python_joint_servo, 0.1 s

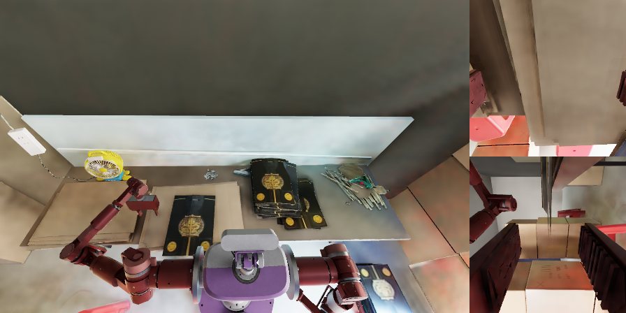R joints 83 -80 -133 -93 103 43 -14, 127 143 47, 6 100 0, 0 0 -100, 38. L joints 35 26 -37 -104 -83 106 -36, 361 553 100, -17 0 -99, 1 -100 0, 91. Camera -93 57 1224, 63 -4 -78, -2 -100 3
right.servo_j([1.445, -1.388, -2.324, -1.619, 1.794, 0.759, -0.239])
right.gripper.move(0.038)
left.servo_j([0.609, 0.461, -0.644, -1.815, -1.441, 1.849, -0.626])
left.gripper.move(0.091)

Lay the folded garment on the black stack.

right.servo_j([1.453, -1.401, -2.328, -1.611, 1.782, 0.755, -0.220])
right.gripper.move(0.036)
left.gripper.move(0.092)
